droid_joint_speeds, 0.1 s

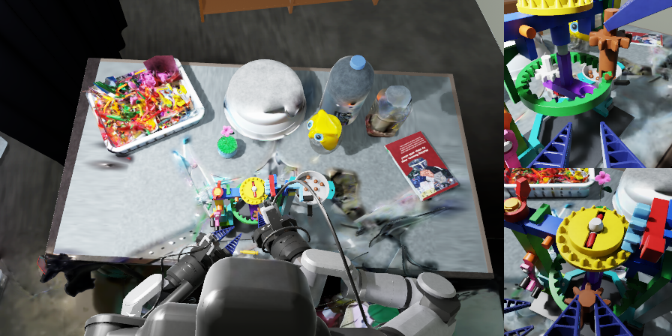R joints -38 -54 61 -140 -2 67 -28, 372 -43 259, 72 42 -56, 51 -86 1, 14. L joints 9 35 -38 -113 -25 3 50, 333 30 184, 73 -64 -23, -66 -75 0, 29. Camera 39 -12 1326, 40 0 -91, 5 -100 2

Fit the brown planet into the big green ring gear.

[-0.05, 0.06, 0.01, 0.12, -0.03, -0.05, -0.01, 1.00, 0.00, 0.00, 0.00, 0.00, 0.00, 0.00, 0.00, 0.71]
